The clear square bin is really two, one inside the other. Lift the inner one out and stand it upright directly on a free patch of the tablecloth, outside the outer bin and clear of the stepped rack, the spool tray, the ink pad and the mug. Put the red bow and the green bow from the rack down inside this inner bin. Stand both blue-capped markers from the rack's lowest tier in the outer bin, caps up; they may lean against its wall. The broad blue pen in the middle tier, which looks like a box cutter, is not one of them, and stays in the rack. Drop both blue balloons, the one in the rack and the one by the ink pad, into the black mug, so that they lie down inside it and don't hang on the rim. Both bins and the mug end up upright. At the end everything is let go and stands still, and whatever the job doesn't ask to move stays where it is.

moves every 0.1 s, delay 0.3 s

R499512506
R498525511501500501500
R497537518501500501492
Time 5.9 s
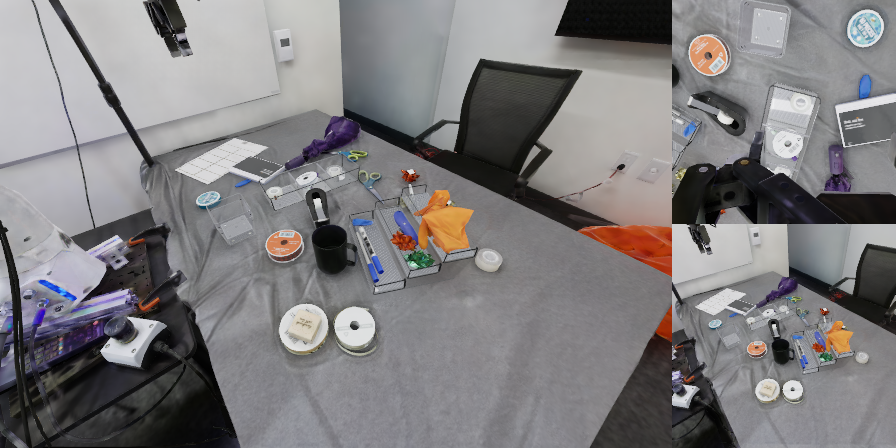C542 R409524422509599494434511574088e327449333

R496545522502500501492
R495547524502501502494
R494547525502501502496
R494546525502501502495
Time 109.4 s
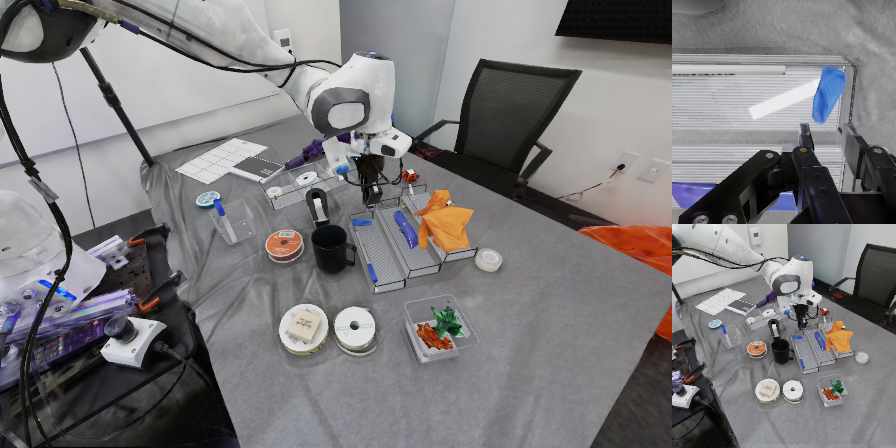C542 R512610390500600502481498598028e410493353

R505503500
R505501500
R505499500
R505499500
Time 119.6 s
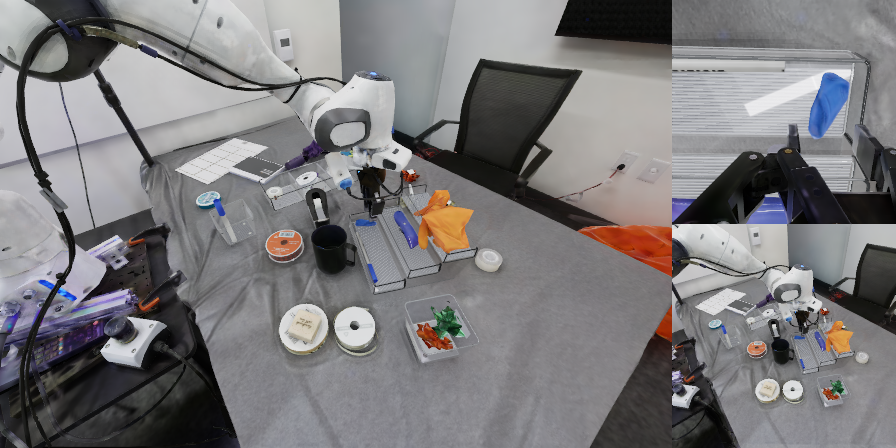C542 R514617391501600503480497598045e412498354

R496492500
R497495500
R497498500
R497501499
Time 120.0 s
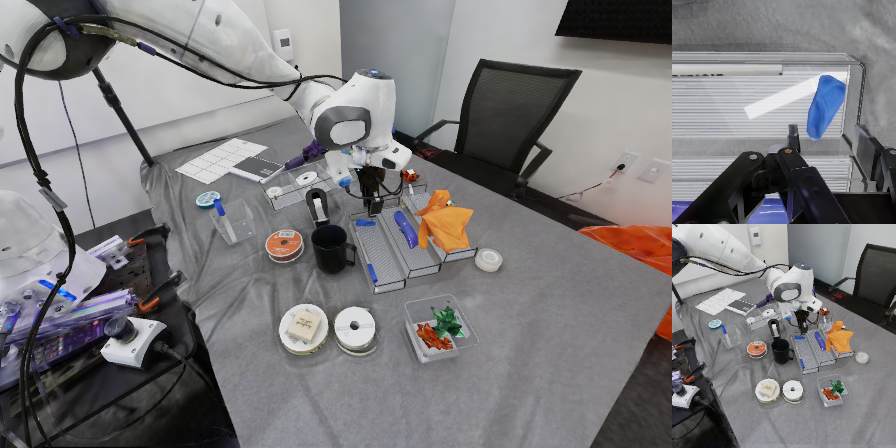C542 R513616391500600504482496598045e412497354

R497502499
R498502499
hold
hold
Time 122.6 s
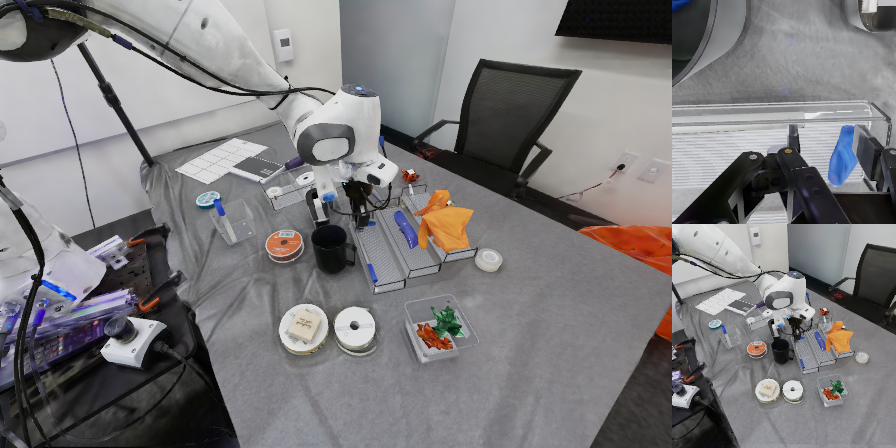C542 R505622385499600505484495599045e410492350

R505512502
R505510502
R506509502
R506509502
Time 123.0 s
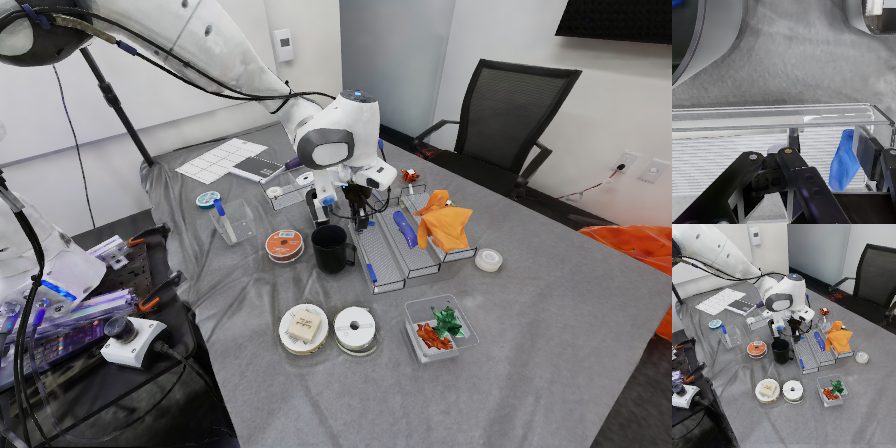C542 R504624385499600505484495599045e411493350

R506509502
R506509502
R505509501
R503509501
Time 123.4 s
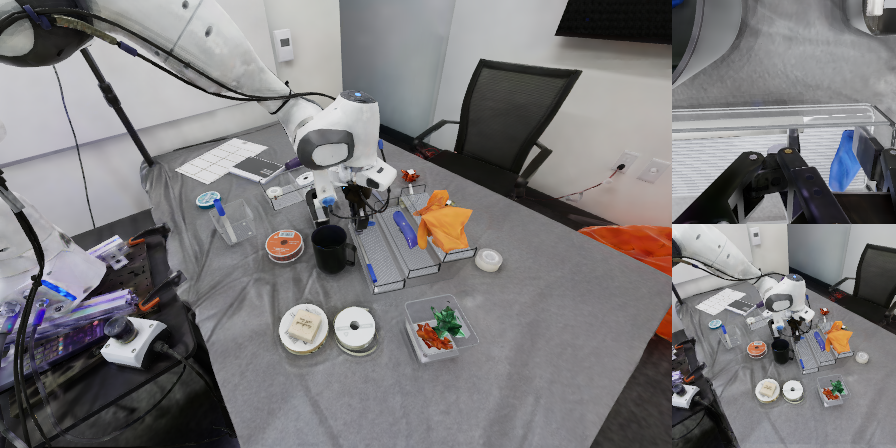C542 R504624385499600505484495599045e411493350

R502509500
R501508499
R500508499
R500508499
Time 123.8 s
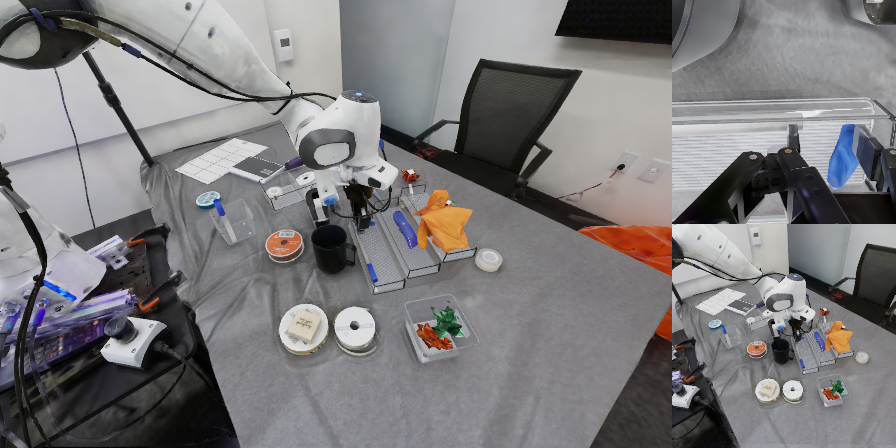C542 R506624386500600505483495598045e411494351

R499508499
R501508499
R503509499
R505509500
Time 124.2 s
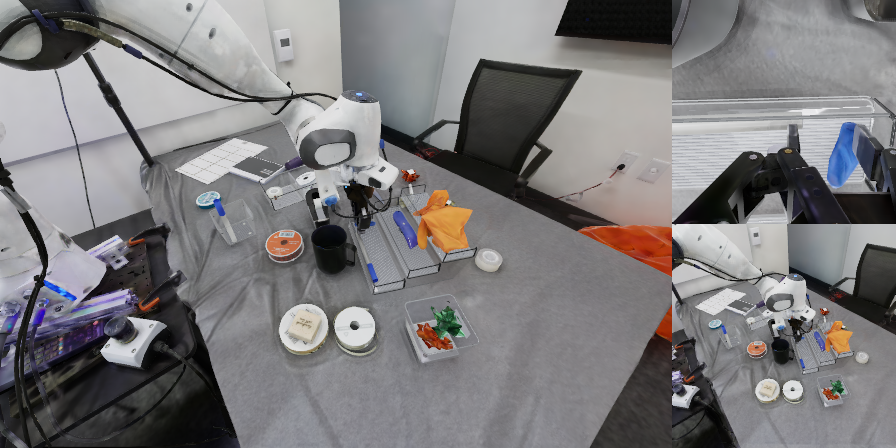C542 R506624386500600505483495598045e411494351

R506508500
R507508499
R507506499
R508502498
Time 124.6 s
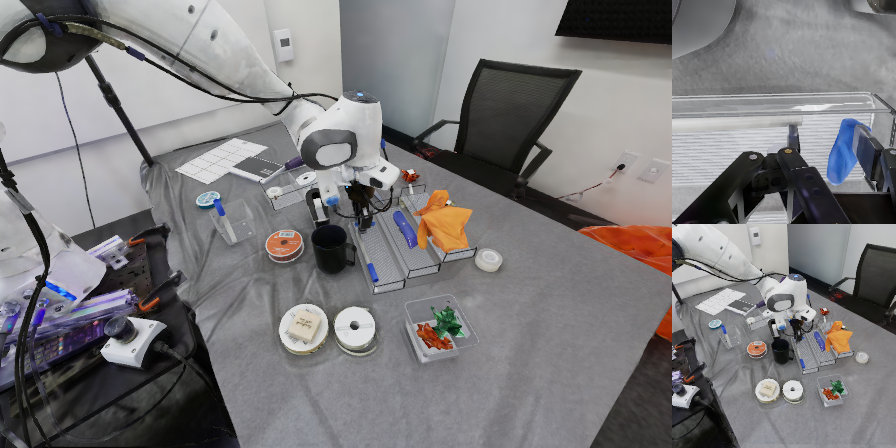C542 R507625387500600505483495598045e412496351

R507498498
R505497497
R503497497
R503497497
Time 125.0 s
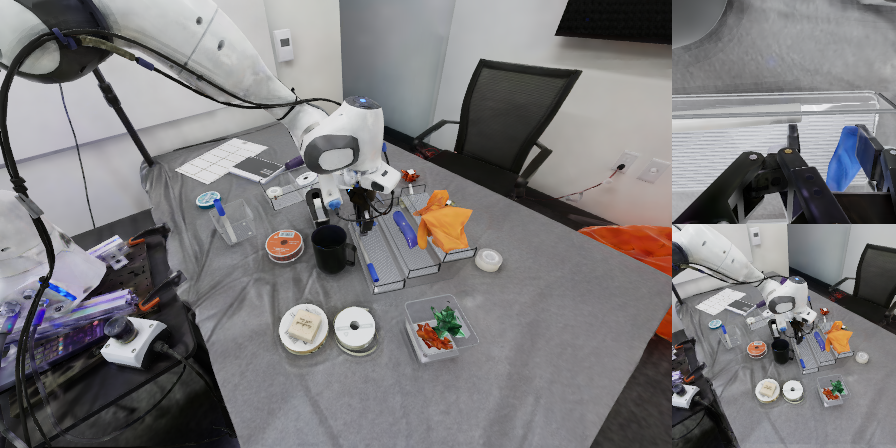C542 R508627387500600505483495598045e413498352

R503497496
R502497497
R502498497
R501499498
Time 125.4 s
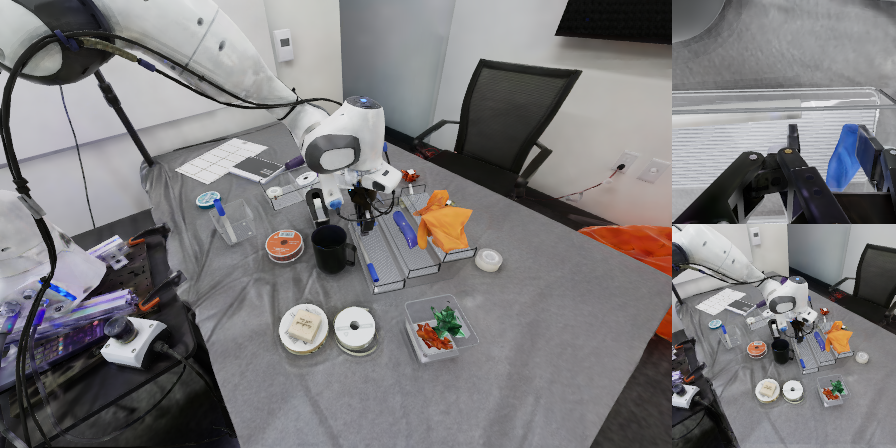C542 R508627387500600505483495598045e413498352

hold
hold
hold
hold
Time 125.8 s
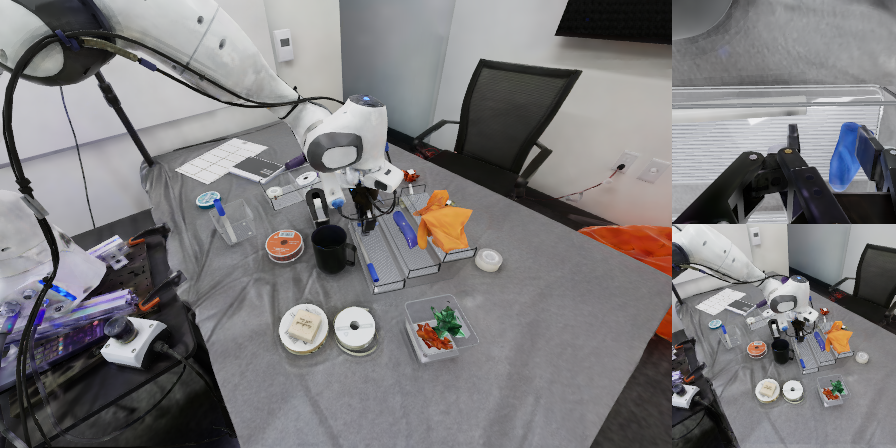C542 R509627386499600504482496598045e413499352

R501499499
R501499498
R502499497
R502499496
R503499495
R503499494
R503499494
R503499494
R503499494
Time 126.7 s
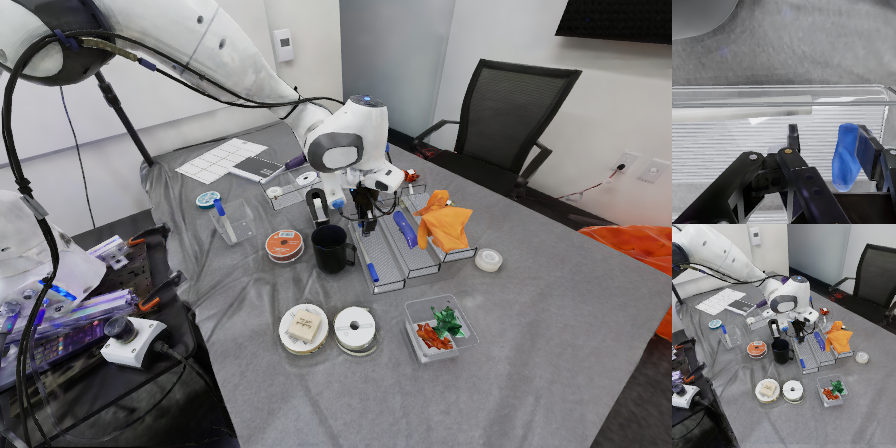C542 R509626385499600503482496598045e413499352

R503498494
R502496494
R501495495
R499489496
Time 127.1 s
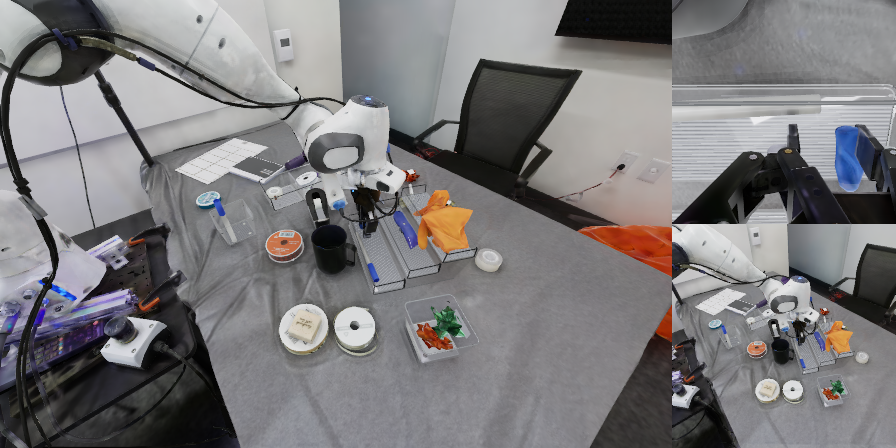C542 R510626384499600503482497598045e413499352

R498483497
R500479505501500500492
R502477511501500500492
R502478516501500500494
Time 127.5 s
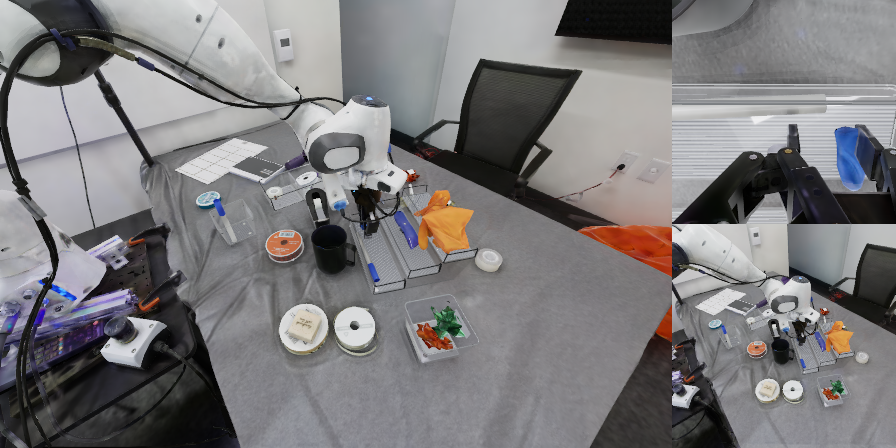C542 R510626383500600503482497598045e413498351

R502481518
R499486516
R498485515501502501508
R498482515501502501508
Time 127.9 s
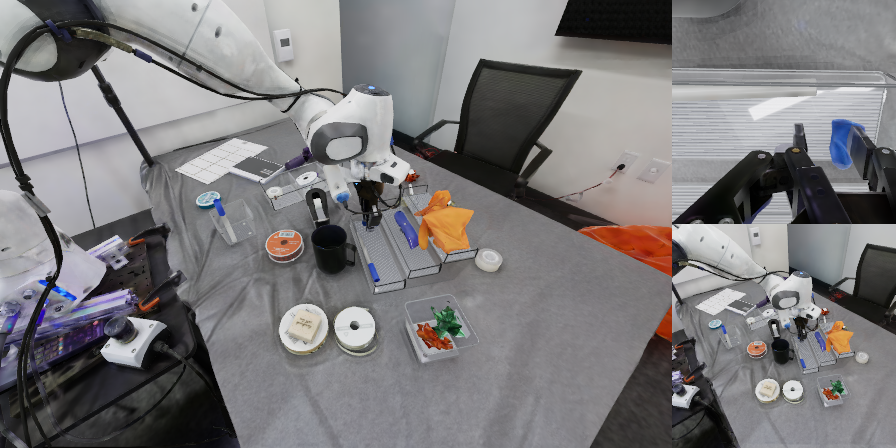C542 R513621386501600503481497598036e413497352

R497485512501503501506
R496488508501503502500
R494492505501503502500
R493494503501503502500
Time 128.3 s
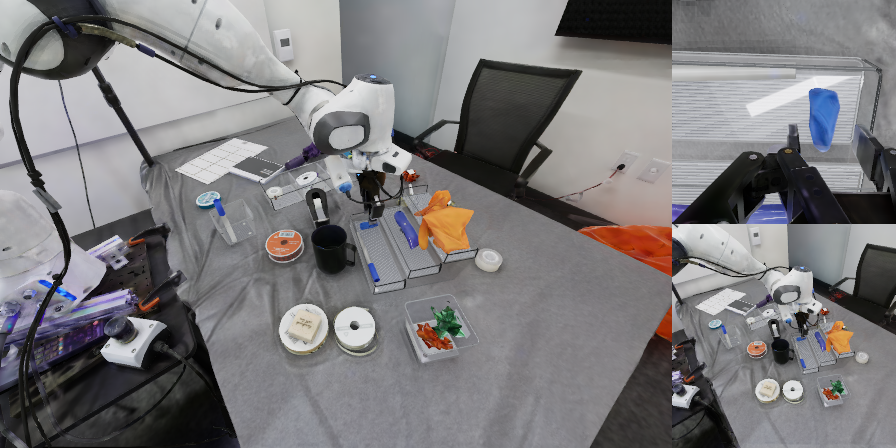C542 R514617390501600503479498598045e412497354

R493495502501503501500
R493496502501503501500
R493496502501502501500
R493496501
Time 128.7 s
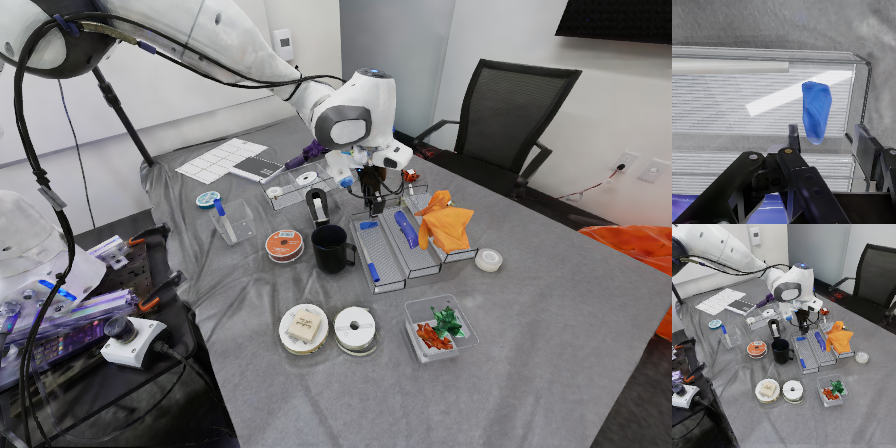C542 R514616390501600503480498598045e412497354

R494497500
R495498499
R497499498
hold
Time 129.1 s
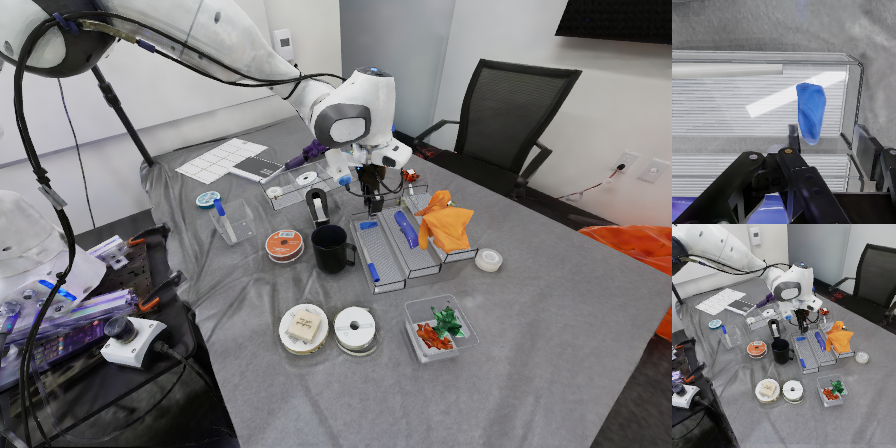C542 R513616391500600503482497598045e412497354

hold
hold
R501501502
R502501502
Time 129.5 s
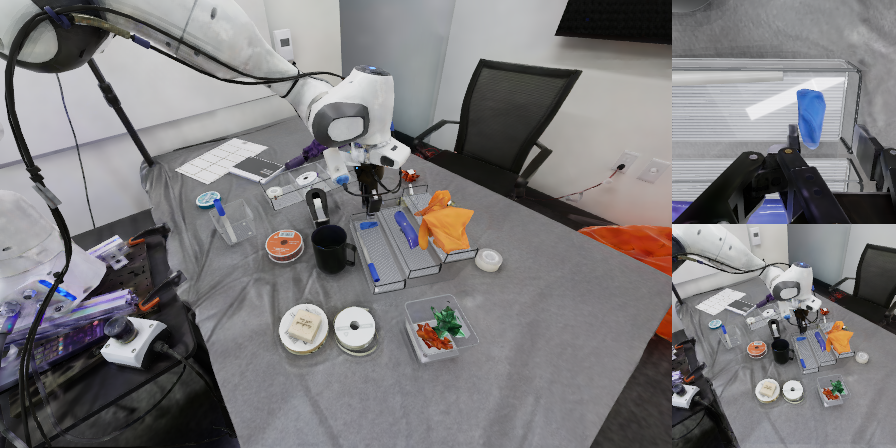C542 R512615391500600503482497598045e411496354

R502501501
R502501501
R502501501
R502501501
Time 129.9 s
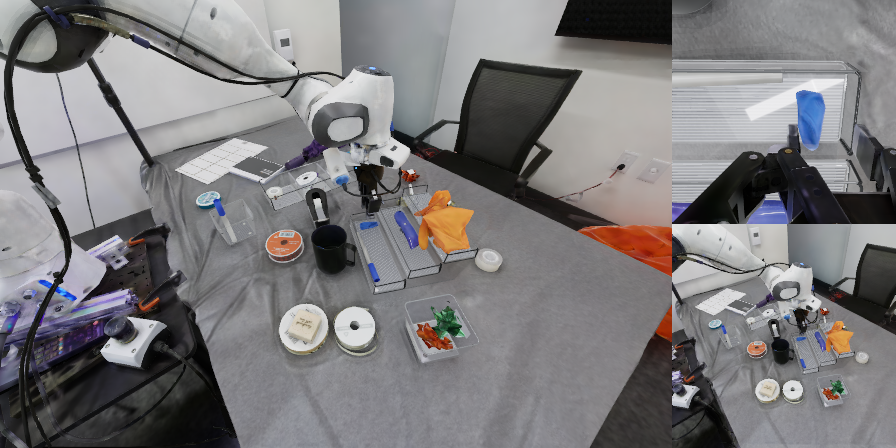C542 R512615391500600503482497598045e412496354

R502501501
R502501501
R502501501
R502501501
R502501500
R503509498500499500491
R504516495500498500491
R505518495500497500494
R505520495
R506519497
R506515498
R506513499
